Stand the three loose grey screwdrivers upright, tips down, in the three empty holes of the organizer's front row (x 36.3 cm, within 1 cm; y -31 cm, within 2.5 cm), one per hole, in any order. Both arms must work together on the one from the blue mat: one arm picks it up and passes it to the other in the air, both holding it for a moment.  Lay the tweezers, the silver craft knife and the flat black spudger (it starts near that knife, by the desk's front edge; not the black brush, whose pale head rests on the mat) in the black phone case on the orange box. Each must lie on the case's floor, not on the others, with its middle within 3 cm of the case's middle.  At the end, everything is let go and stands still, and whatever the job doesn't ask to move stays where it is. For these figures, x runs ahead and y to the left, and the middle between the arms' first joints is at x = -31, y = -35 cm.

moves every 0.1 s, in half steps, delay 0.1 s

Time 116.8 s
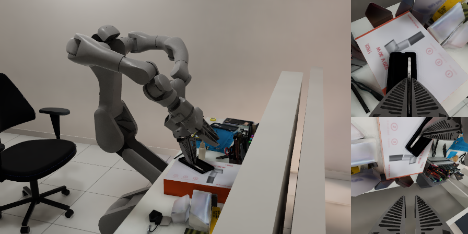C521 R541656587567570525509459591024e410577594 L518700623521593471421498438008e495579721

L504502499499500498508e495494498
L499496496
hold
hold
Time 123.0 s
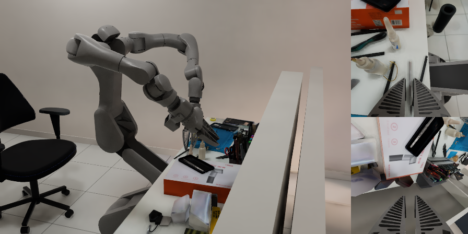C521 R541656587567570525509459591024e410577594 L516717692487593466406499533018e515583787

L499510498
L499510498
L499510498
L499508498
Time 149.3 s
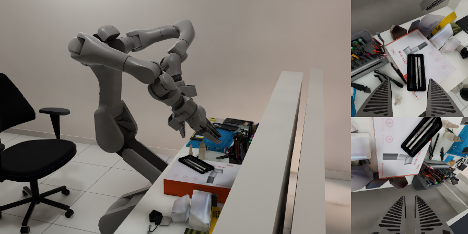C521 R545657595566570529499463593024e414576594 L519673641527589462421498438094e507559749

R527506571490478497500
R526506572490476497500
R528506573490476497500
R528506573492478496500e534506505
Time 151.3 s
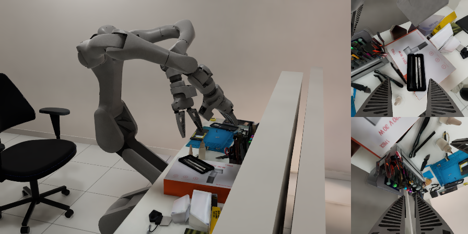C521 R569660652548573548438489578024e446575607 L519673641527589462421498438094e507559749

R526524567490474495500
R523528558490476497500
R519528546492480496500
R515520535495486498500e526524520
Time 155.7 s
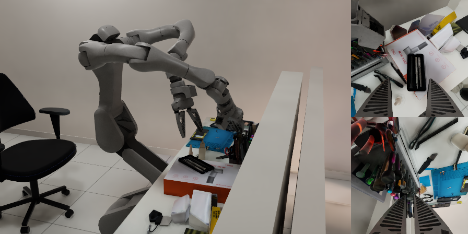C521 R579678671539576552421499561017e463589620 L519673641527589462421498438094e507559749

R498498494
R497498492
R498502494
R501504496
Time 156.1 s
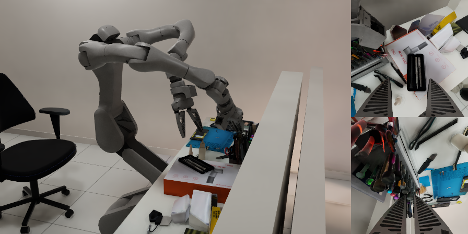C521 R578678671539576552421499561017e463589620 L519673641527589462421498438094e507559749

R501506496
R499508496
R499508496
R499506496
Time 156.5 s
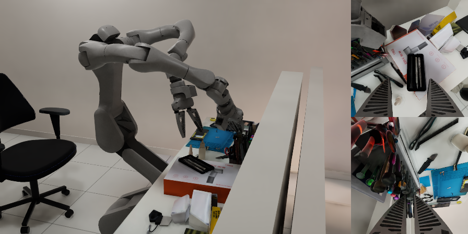C521 R578678670539576552421499561017e463589620 L519673641527589462421498438094e507559749

R499504496
R499502496
R499502496498502501514
R499502496498502501509
R498502494500500500508
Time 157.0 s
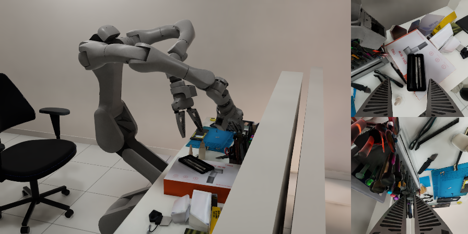C521 R578679671539576552421500561024e463589620 L519673641527589462421498438094e507559749

R501500496
hold
hold
hold
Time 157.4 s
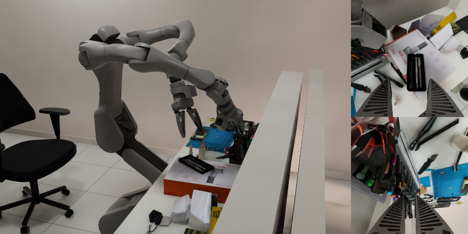C521 R578679670540576552421500561024e462588619 L519673641527589462421498438094e507559749

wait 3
R495480491
R488458483
R482434468500504500500
R479424459502508499500
R477422449503510497511
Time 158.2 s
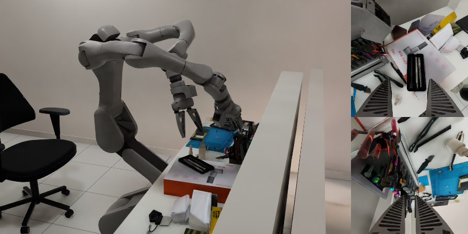C521 R574669665540576551422499562024e457582615 L519673641527589462421498438094e507559749

R477424442503512497511
R481434447503510497531
R484440455503508497527
R491464474501506497514
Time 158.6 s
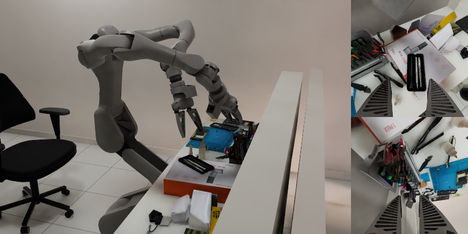C521 R570657654545574550426500567057e450575609 L519673641527589462421498438094e507559749

R497484492
R498496501
hold
R500496500
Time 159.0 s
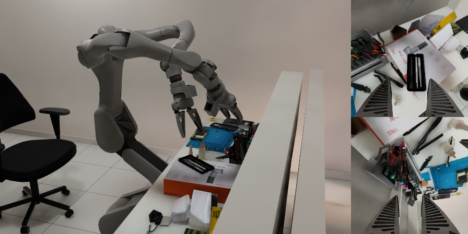C521 R569656653546574549427500568059e447573607 L519673641527589462421498438094e507559749

R502496499
hold
hold
hold
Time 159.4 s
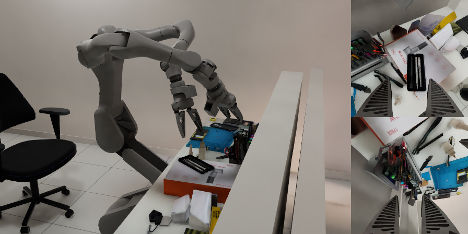C521 R569655653546574549427500568059e447573607 L519673641527589462421498438094e507559749

hold
hold
hold
hold
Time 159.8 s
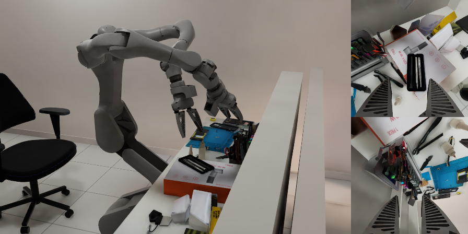C521 R569655653546574549427500568059e447573607 L519673641527589462421498438094e507559749

hold
hold
hold
hold
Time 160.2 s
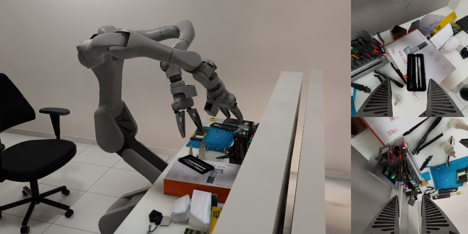C521 R569655653546574549427500568059e447573607 L519673641527589462421498438094e507559749

hold
hold
hold
hold
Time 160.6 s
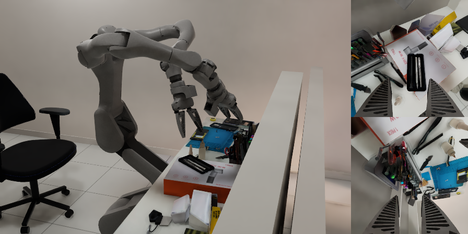C521 R569655653546574549427500568059e447573607 L519673641527589462421498438094e507559749

done
